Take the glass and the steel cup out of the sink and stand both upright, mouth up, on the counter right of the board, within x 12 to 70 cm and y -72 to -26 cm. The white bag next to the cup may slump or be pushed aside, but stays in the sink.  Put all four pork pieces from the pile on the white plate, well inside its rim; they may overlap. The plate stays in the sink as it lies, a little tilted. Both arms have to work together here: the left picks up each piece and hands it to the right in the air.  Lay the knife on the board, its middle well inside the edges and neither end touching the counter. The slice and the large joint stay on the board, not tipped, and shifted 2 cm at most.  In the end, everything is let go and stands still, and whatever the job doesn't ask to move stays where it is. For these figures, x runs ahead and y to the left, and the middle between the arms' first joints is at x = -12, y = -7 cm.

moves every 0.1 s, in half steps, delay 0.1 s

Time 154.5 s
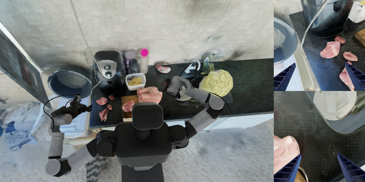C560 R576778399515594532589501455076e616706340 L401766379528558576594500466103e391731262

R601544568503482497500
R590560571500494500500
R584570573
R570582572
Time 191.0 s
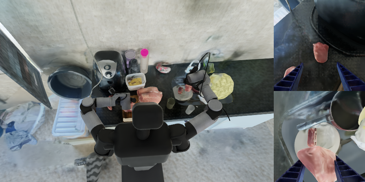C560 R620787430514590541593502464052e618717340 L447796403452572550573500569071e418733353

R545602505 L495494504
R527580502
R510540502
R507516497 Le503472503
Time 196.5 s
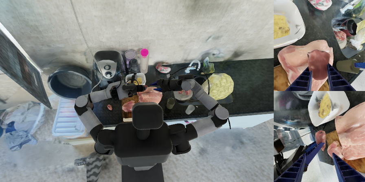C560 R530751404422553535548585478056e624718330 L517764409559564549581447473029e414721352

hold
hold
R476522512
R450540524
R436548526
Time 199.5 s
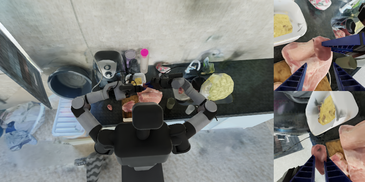C560 R519763416424555536550584478018e615727344 L511760405557565550581447475057e410718348

R618514526511520450490 L405538456489464522505
R624518521511520447490 L399550461488460523500e483500485
R630522518510520446490 L398558459486458524500e489510493
R630522518510520446490 L399556458488458523500
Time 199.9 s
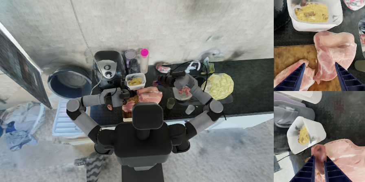C560 R547766424458574552575561474017e619717339 L488770395527578556592462509064e405715343

R632528517504516451490e505492491 L398556459488458523500
R632530514496512457490e503504497 L397558457486458524500
R636536516488508466490 L398558459486458524500
R637538513482504471490 L398558459486458524500e502522506
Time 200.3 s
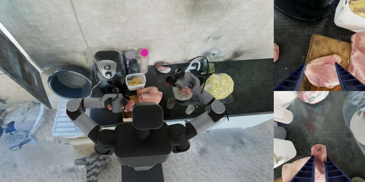C560 R570770427484582555587538469017e619714338 L469781387499585553590478537064e404716343

R639544514479504473490 L401558459488458523500e502524506
R637542513480504475490 L405556458486458521500
R635550512479504473490 L428542468488470517500
R632556512479504471490 L450530479492478512500
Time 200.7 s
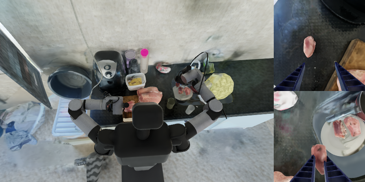C560 R597779430501590544593515466017e617717342 L449791379472587541577496563064e405719344

R610580512484504480490 L476516489497488505500e504482502
R591600511490504490490e479556525 L492506496e504470502
R562596504493504495490e484556515 L495496504
R534580501496504498490
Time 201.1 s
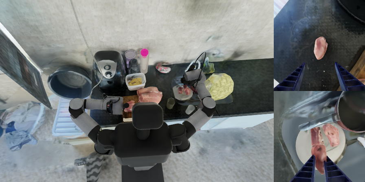C560 R616794434513592536593501464017e612724348 L444794377466587536573500569064e405717344

R516542500
R512518493 Le503486500
R511504494 Le503486500
R509504495
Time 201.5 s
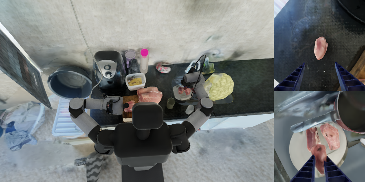C560 R618802435513593535593501464017e611728349 L444794377466587536573500569064e405716344

R508504494
R506502495
R505502496
hold
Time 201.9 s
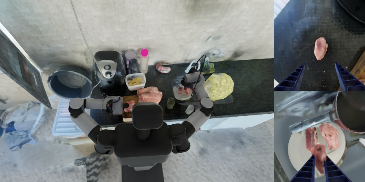C560 R619802434513593535593500464017e611728349 L444794377466587536573500569064e405716344

hold
hold
hold
R496526473494500502490 L498524504
R491550448488500504490 L496548508
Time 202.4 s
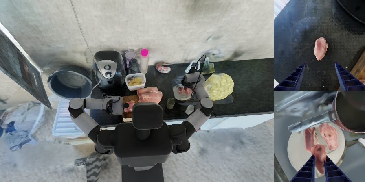C560 R619803433514593534593500463017e611729348 L444795378466586537572500569064e405716344

R489570435485500507490 L492558506
R487574436483500508490 L491550508
R494574464490500503490 L489538509
R498572494 L488528510
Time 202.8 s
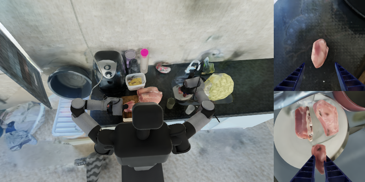C560 R618816422510596524593500463017e614733345 L442804380466586537572500569064e405720344

R500556503 L486522511e499498498
R502540499 L484520513e497496497
R500520503501500502524 L489510512501500502460
R496512498498500501524 L495504504500500500460
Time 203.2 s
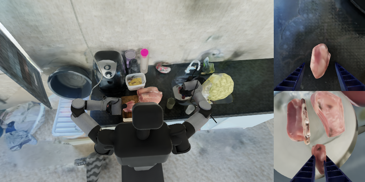C560 R618826422510596525593500463019e612737346 L440808383466587536572500569057e405721344

R497504497498500501519 L499502498500502500460
L499502498500502500470
R497498503 L500502497498500501481
R497498503 L500502497498500501489
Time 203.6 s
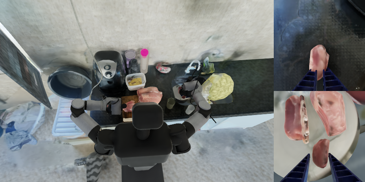C560 R618827421510597524593500463040e611738346 L439809383466586537573500569012e404721344

L502500499500500500489
L502500499500500500489
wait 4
R497466493 L507464502
R493432485 L514428504
R489404480 L553412527504520489490
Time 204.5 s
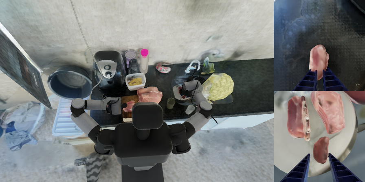C560 R617822420509597524593500463040e613735345 L440805382465587535572501569012e405719344

R480396475 L586420536505540478490
R474382474 L605432541507544474490
R466376474 L612440543506544475490
R438384478503498513515 L618444544506546475490e508508509
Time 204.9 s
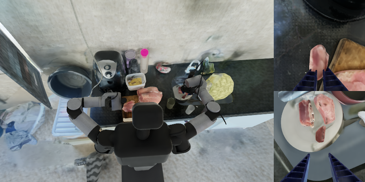C560 R614800415509597523593500463040e619724339 L458790388488590543587489548012e404712342

R414398479506496526515 L618442544507544474490e510518512
R397420483508496535509e512486477 L617448540503542472490
R383434489508496542500e512498480 L616446543504544473490
R376448487506494546500 L615446544504544473490
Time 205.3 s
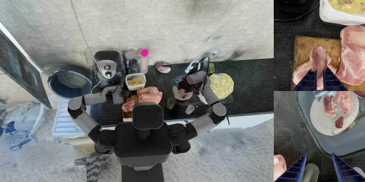C560 R594780411488595528591521465055e622717334 L483780396520588544594471515012e407714345

R379448487508496545500 L616444543503544475490
R378450485507496543500 L612442543503540475490e548534538
R378448485508496542500 L610442545504540473490e555540540
R379448487507496543500 L582460532502530480490
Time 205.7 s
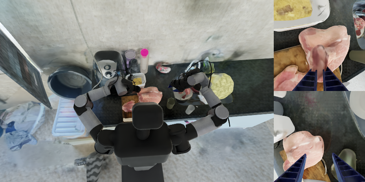C560 R568768409456584532579553470055e624717331 L507769404549581534587454483012e415718352

R378450485507496543500e505528496 L554472526502518486490
R378452485507496543500e501540502 L527484514501508492490
R378450482507494543500 L509490508
R408462487505496532500 L501496502
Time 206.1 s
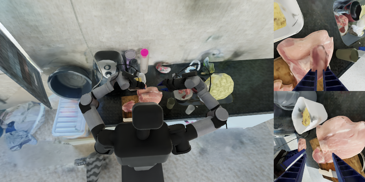C560 R542756407431564535559577475055e624721330 L516764408559576528581447473012e422722356

R436476490503498523500
R468490495502498512500
R492502496
hold
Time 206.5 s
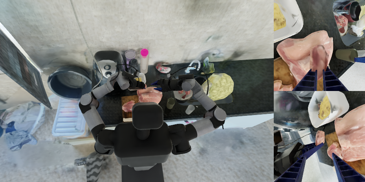C560 R531752405423553535548585478055e624726331 L517764408559576528580447473012e422722356

hold
hold
R476522512
R449540523
R436546526
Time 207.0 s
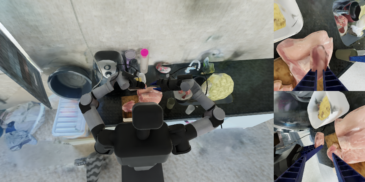C560 R528755407423553535548585478055e622728334 L517764408559576528580447473012e422722356

R437542527
R451534522
R461526516
R480514511500502500460
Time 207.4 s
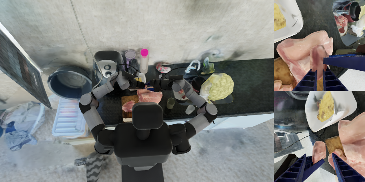C560 R516763411423553535548585478055e616734342 L517764408559576528580447473012e422722356

R493504503500500500460
R500500500500500500460
R500500500500500500477
R500498500500500500483
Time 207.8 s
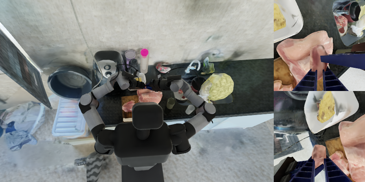C560 R515764412423553535548585478018e615735343 L517764408559575528580447473012e422722356

R498498501500500500483
R500500500500500500483
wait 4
L500500500500502500528
L500500500500502500528
L500500500500500500521
hold
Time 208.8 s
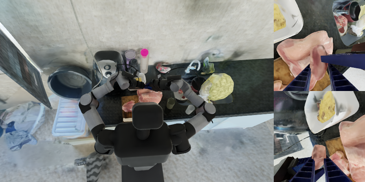C560 R515764412423553535548585478018e615735343 L517764408559575528580447473037e422722356

hold
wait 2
R516498520 L481478492
R534496542 L462458484
R567500549505510483490 L433454487
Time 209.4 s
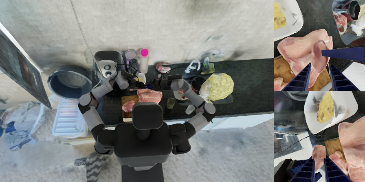C560 R517764414423553534549585478018e615734343 L514762407559576527580447473039e419721354

R590504538508516465490 L418462487
R608506529511518453490 L398478492
R614510524511520450490 L394486493
R619514520511520450490 L412494496
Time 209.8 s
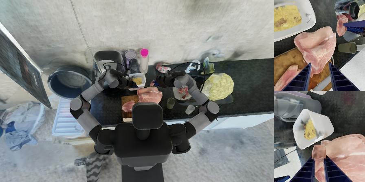C560 R537765422444569546566571476018e617726342 L496755404560575527580447472039e409718347

R618516516511518450490 L438494499e472508474
R621520510505514452490e508484488 L470498498e488510489
R622524505499512457490e505494491 L490498500
R623530503487506467490
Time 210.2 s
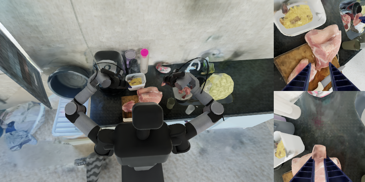C560 R562769425476580555584545470018e619719339 L486754404560575528580447473039e402719342

R627536498476502473490
R627536498473502476490
R624538495473502476490
R619548494471502477490
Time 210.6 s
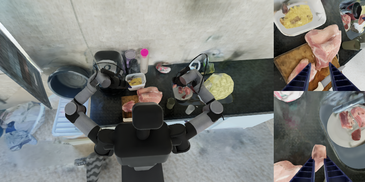C560 R588777424495591541592521465018e618719341 L486754404560575528580447473039e402719341

R617556496470502475490
R595578500479502483490
R576594505490502490490
R549590504495502497490
